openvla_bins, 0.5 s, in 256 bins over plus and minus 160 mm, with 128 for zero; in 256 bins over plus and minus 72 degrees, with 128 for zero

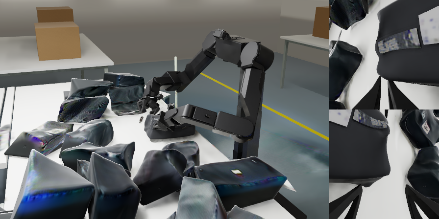R -100 31 1933, -18 81 -56, -73 -49 -47, 68. L -45 86 1798, -68 33 66, 71 52 47, 10. Camera 790, 0 -94 -34

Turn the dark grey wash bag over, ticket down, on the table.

176 136 163 127 127 126 174 197 149 127 129 126 128 25
